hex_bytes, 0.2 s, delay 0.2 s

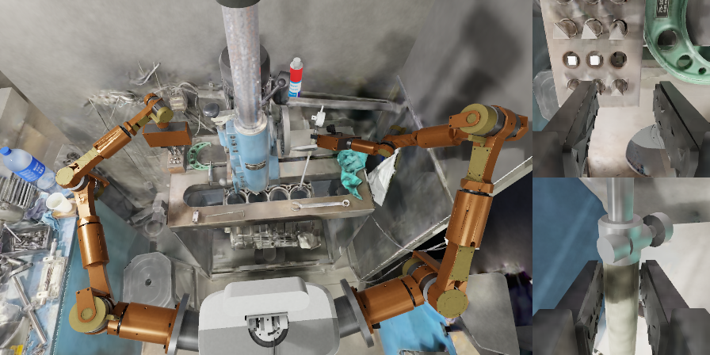R 177 915 696, -68 47 56, 72 54 43, 15. L -371 969 668, 0 100 0, 100 0 8, 24. Camera 1084, -1 87 49, 100 1 0

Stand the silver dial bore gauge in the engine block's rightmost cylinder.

8057987558C0892778FFF800800800800800800B60
